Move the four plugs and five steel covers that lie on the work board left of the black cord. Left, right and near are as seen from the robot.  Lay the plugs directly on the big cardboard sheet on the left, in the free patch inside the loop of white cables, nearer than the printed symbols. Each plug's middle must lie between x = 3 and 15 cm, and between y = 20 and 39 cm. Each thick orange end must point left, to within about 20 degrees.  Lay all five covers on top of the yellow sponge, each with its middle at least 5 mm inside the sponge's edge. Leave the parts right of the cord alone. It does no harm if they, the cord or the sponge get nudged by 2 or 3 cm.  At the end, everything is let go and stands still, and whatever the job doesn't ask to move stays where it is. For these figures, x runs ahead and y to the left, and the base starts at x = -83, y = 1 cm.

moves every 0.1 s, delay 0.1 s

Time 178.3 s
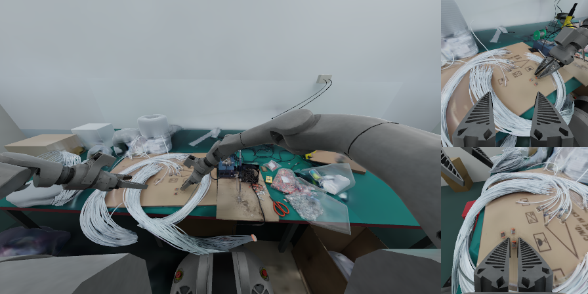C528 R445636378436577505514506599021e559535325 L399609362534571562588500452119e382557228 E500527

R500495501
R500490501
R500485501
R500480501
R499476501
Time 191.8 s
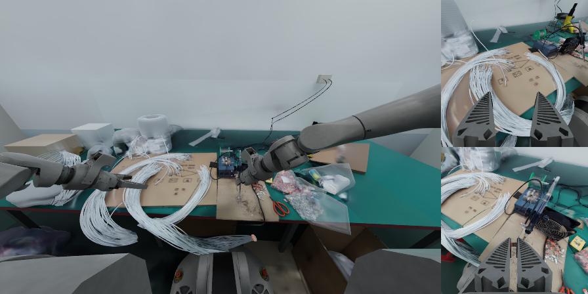C528 R518612364471582549587501549016e618507298 L399609362534571562588500452119e382557228 E500527

R474504500499503500500
R468502505499505500500
R462503504498506500500e459492535
R475505502499504500500e469490523
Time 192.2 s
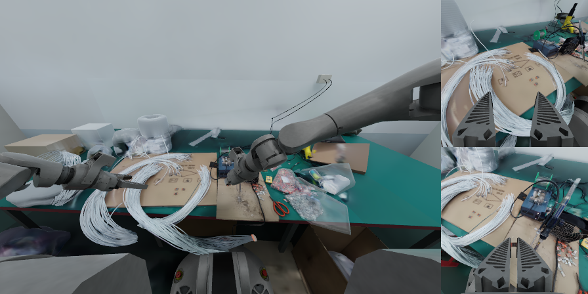C528 R507612364474584548590503543016e606506309 L399609362534571562588500452119e382557228 E500527

R473502505500503500500
R468501507499504500500
R462502508499505500500
R474504504499503500500e465491515
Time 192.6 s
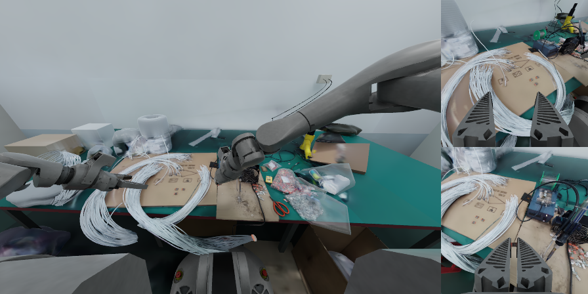C528 R495612366477584549592503538016e593503317 L399609362534571562588500452119e382557228 E500527

R473505504499503501500e463488512
R466500509501504501500
R459499510501505501500
R474503504499503500500
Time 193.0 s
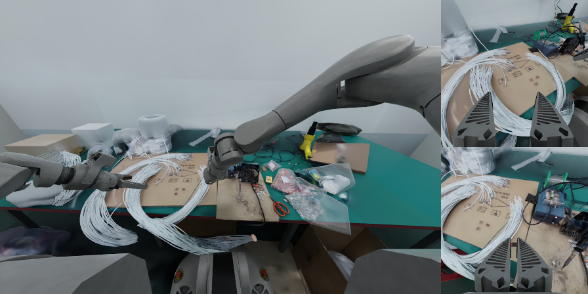C528 R483613368479584549594504533016e578502322 L399609362534571562588500452119e382557228 E500527

R474505504499503500500e467501506
R468506506499505500500e460504506
R459504508500505501500
R471504505500503501500
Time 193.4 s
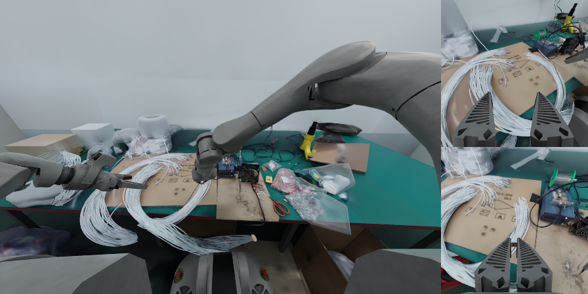C528 R472615370482585550596504527016e565505324 L399609362534571562588500452119e382557228 E500527

R473508503500503500500
R469510505499505500500
R462512504499506501500
R474511501499504501500
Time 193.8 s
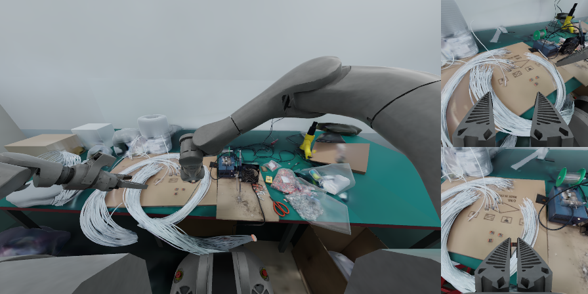C528 R459618373486585550598505520016e551512324 L399609362534571562588500452119e382557228 E500527

R476516499499503501500
R474521502499504501500
R469526501499505501500
R478519498499503500500e479533494
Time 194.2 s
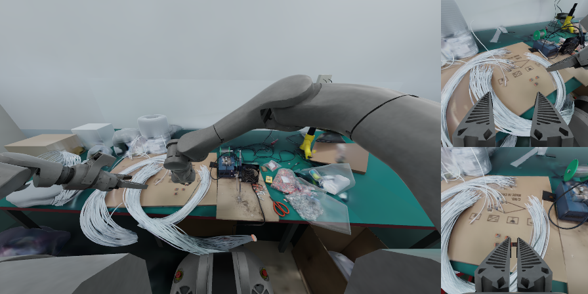C528 R450625374488585551599505515016e542522323 L399609362534571562588500452119e382557228 E500527

R485523496e487533495
R489530498499502500500
R493526498
R496515498
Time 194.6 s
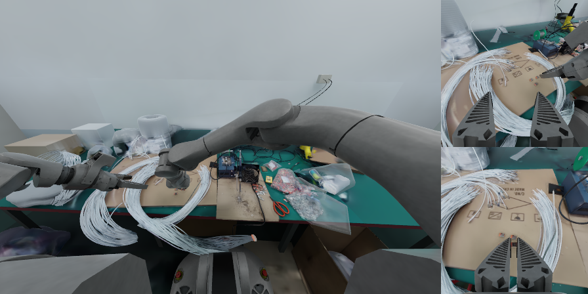C528 R447633373489586550599505513016e537530321 L399609362534571562588500452119e382557228 E500527

R498508500
R498506501e502511499
R497505501e502511499
R499505500
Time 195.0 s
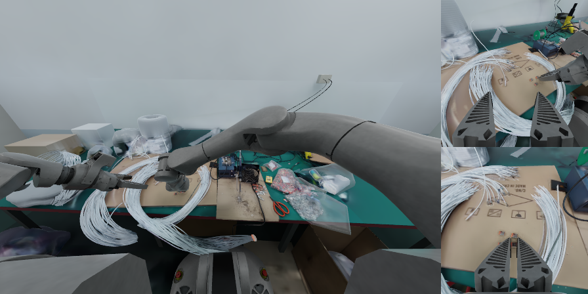C528 R447636373489586550599505513016e536533320 L399609362534571562588500452119e382557228 E500527

R499502500500500501514
R499500501500500501508
hold
R497500500
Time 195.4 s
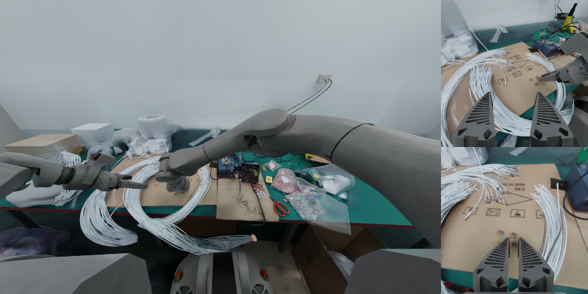C528 R447636373489586550599505513025e537534320 L399609362534571562588500452119e382557228 E500527

R497500500
R498500500
R498497501
R499495501
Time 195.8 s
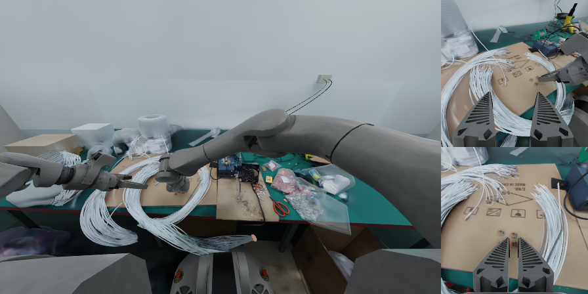C528 R447636373488586550599506513024e537534320 L399609362534571562588500452119e382557228 E500527

R500490500
R501487500
R503479499500500499522
R504474497500500499522
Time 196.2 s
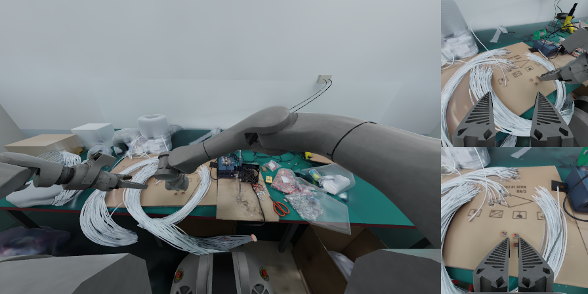C528 R446630372488586550599506513038e538530321 L399609362534571562588500452119e382557228 E500527

R504468493500500499512
R506465489
R505477494
R503489501
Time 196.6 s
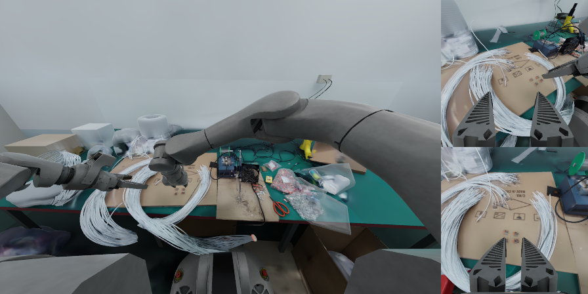C528 R447620369488586549599506514044e539525322 L399609362534571562588500452119e382557228 E500527

R503498501
R503500500
R503500500
R503500500
R502500500
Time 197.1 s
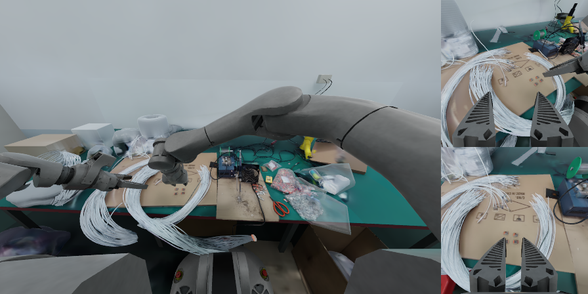C528 R447620370488586550599506513044e539523322 L399609362534571562588500452119e382557228 E500527

hold
hold
hold
hold
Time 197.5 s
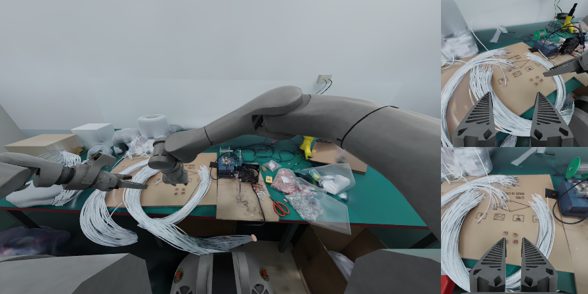C528 R447620370488586550599506513044e539523322 L399609362534571562588500452119e382557228 E500527

hold
hold
hold
hold
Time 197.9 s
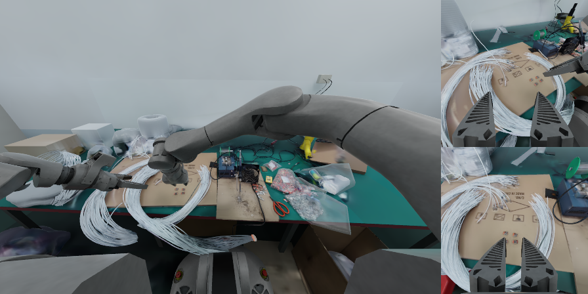C528 R447620370488586550599506513044e539523322 L399609362534571562588500452119e382557228 E500527

hold
hold
hold
hold
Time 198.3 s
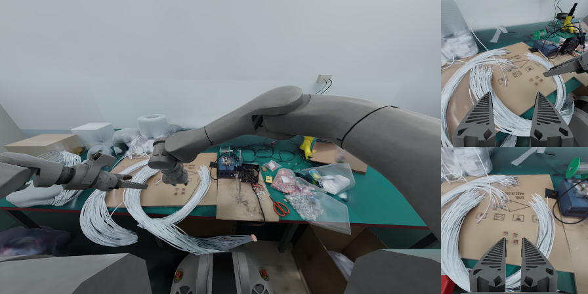C528 R447620370488586550599506513044e539523322 L399609362534571562588500452119e382557228 E500527

done
